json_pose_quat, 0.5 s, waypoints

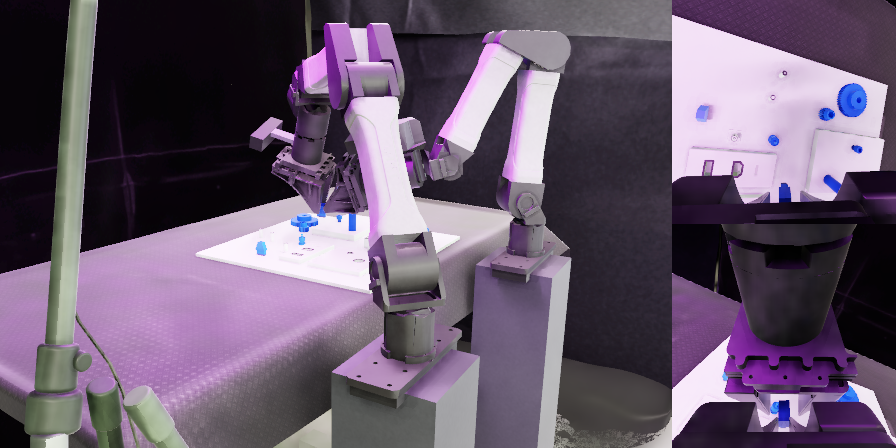R 338 -101 90, 96 14 -24, 21 -93 30, 10. L 358 -96 96, 34 -21 -91, 19 -94 29, 31. Camera -328 951 382, 51 -82 -25, -85 -53 0
{"right": {"position": [0.338, -0.101, 0.090], "rotation": [0.053, 0.766, 0.177, 0.615], "gripper": 0.010}, "left": {"position": [0.358, -0.096, 0.096], "rotation": [0.129, 0.971, 0.117, 0.161], "gripper": 0.031}}

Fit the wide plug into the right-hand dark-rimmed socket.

{"right": {"rotation": [0.054, 0.766, 0.175, 0.616], "gripper": 0.000}, "left": {"position": [0.358, -0.095, 0.096], "rotation": [0.128, 0.971, 0.118, 0.161], "gripper": 0.000}}
